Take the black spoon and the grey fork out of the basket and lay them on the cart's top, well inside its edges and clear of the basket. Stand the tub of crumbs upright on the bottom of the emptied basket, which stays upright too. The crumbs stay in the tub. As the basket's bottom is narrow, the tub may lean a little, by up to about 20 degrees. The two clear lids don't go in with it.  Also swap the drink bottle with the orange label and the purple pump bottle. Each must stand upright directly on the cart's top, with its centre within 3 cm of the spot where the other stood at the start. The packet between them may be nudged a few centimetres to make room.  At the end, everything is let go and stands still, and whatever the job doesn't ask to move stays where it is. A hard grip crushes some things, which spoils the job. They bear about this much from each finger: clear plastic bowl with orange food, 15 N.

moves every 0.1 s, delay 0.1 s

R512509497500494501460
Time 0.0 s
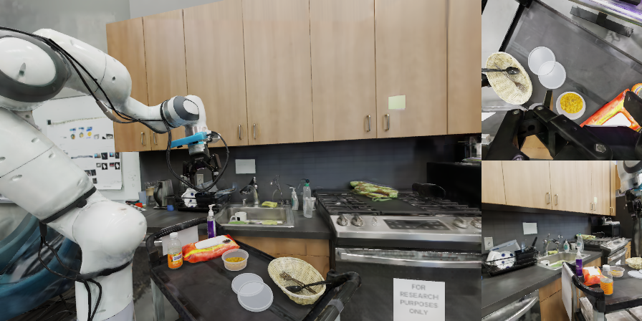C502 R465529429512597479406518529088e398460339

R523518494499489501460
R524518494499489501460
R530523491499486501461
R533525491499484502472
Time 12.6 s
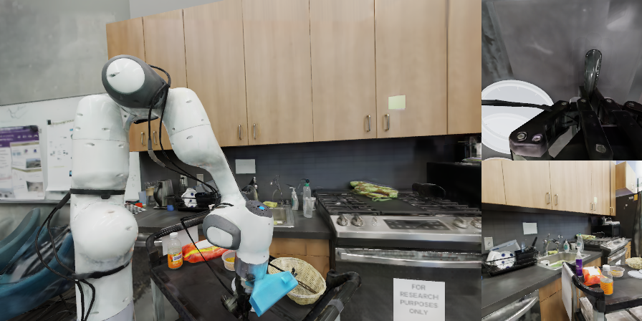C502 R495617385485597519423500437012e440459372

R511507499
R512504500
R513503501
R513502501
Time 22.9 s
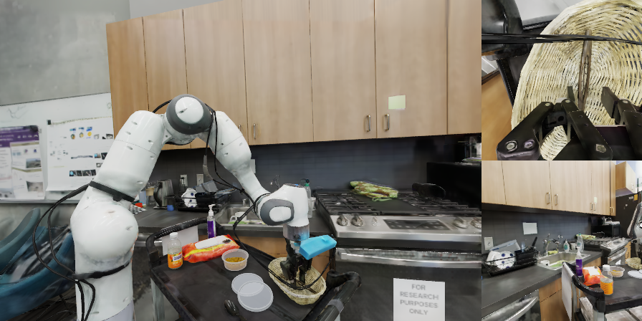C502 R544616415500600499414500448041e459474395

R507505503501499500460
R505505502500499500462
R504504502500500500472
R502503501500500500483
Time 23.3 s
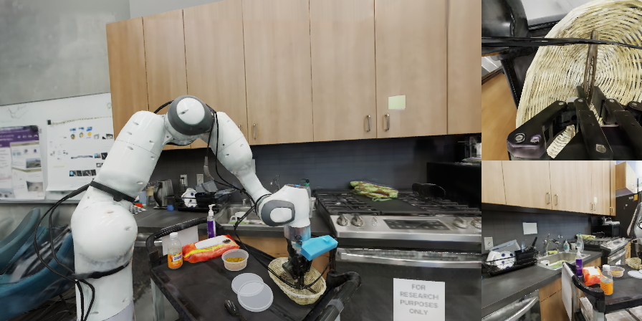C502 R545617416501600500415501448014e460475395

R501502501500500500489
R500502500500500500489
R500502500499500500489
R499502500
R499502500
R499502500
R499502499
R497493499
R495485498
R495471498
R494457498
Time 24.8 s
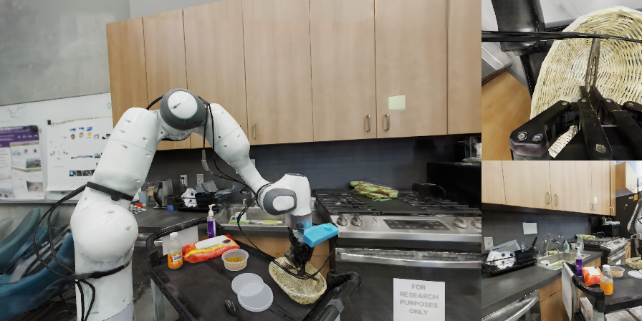C502 R548605417503600500416502446011e456471392

R487480495
R486491494498501502490
R486494494498501502490
R487494494498501502490
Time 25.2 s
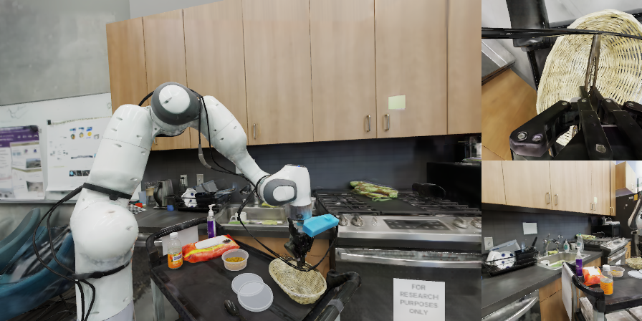C502 R548599417502600501416503447011e453468389

R489493495
R492493497
R495494498
R497496499
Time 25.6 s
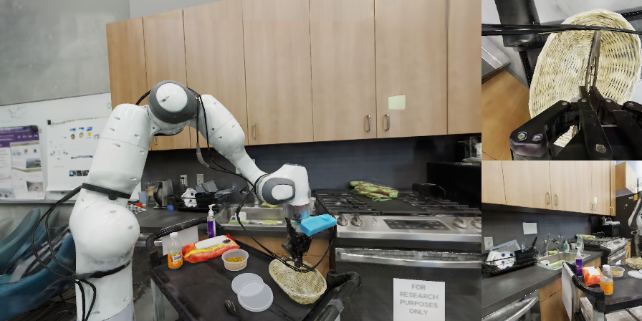C502 R545598416501600499415500447011e451467389

hold
hold
R501502500
R502502501
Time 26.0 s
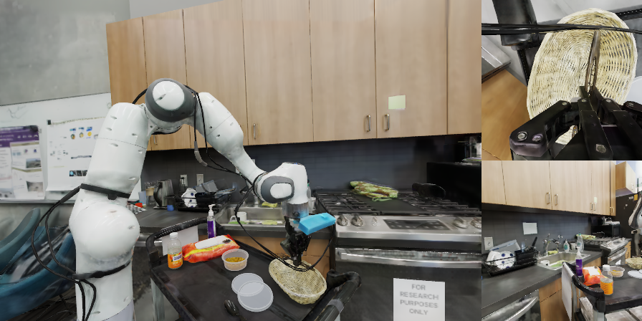C502 R544597416501600500415500447011e450466387

R502502501
R502501501
R502501501
R502501501
R502501501
R502501501
R503501501
R503501500
R503501500
R503501500
R503501501
R502501501
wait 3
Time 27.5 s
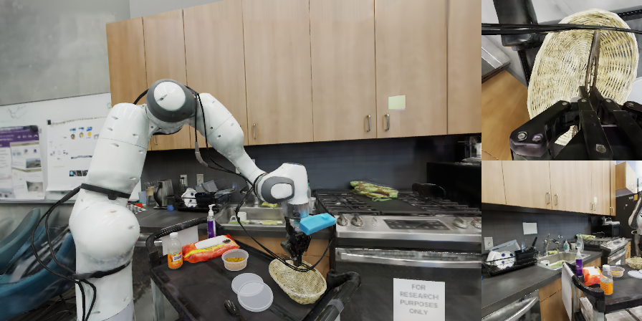C502 R545598416501600499415500447011e451466388

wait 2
R486501504501501500490
R473502507
R458503510502502501490
R448502511503503501490
R443499511504503501490
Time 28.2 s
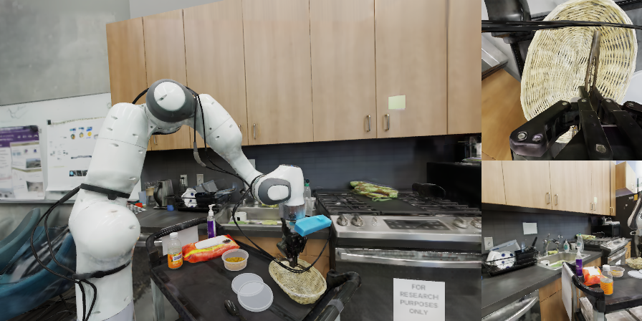C502 R540600418499600499414499448011e449466388

R441497510504503500490
R441496509504503500490
R441496508504503500490
R441496508504503500490
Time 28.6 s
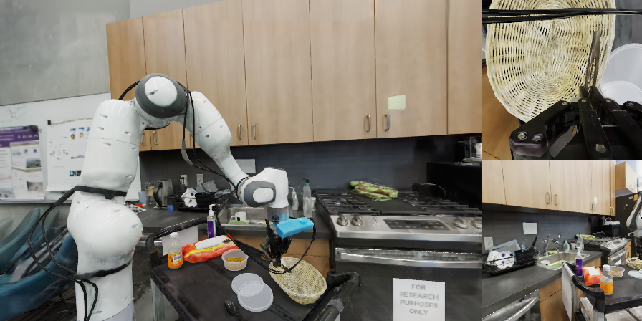C502 R525601422498600501413499450011e444462385

R441496508504503500490
R442496508504503500490
R442497508504503500490
R442497508504503500490
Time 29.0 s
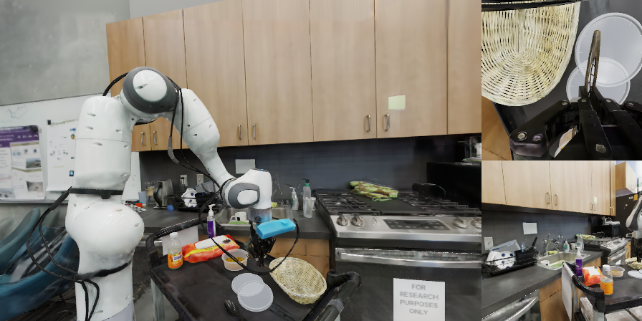C502 R511602426497600503412499453011e438459381

R443497508504503500490
R443498508505503500490
R444499508505503500490
R444500508505503500490
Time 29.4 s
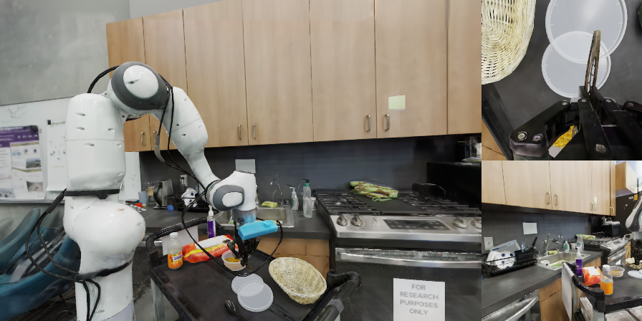C502 R496603430496600505411499454011e433457377

R446508508505503500490
R449515507505503500490
R454519505504503501490
R466516502503503500490
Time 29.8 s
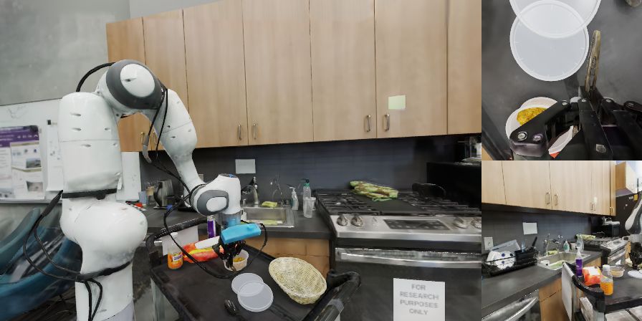C502 R482606433495600509410500456011e429456376

R478518500
R486520499
R490521498
R492521497
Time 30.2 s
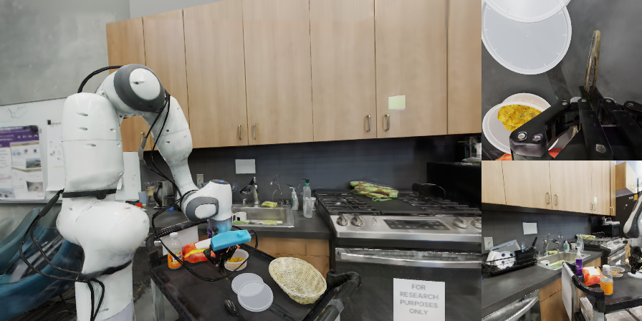C502 R475611435495599511409500458011e429457379

R493518497
R495515497
R497512498
R498511499
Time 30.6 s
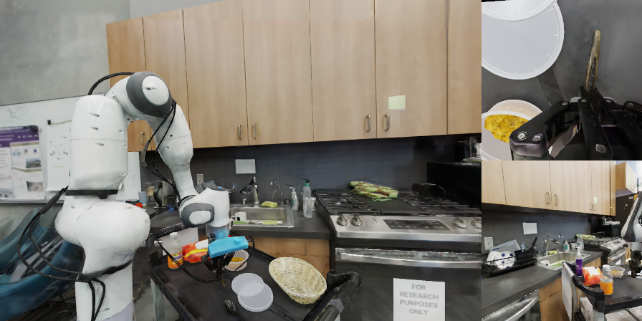C502 R472616434495599510409500459011e431458385

R498510500
R498510500
R500507500
R501504499
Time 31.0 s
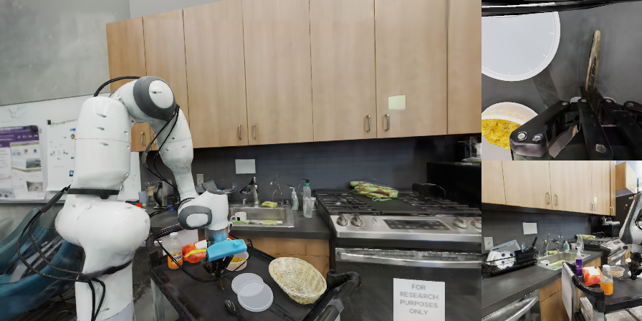C502 R471619435495599511409500458011e432460388

R503502498
R503501498
R502500497
R502500497
